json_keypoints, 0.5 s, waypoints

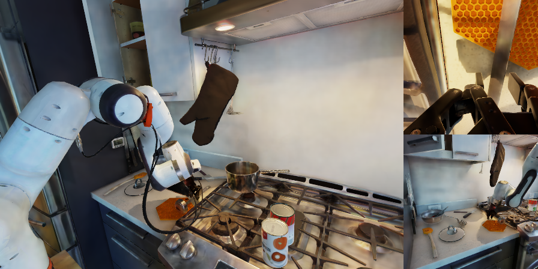R 651 44 20, 37 1 -93, -3 100 0, 36. Camera -9 -575 573, 75 61 -25, 61 -79 -9
{"arm": {"points": [607.0, 42.7, 131.7, 651.8, 16.3, 20.0, 649.9, 72.3, 20.1]}}

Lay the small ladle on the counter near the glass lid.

{"arm": {"points": [610.9, 43.8, 130.5, 656.0, 17.3, 18.9, 654.1, 73.1, 18.9]}}
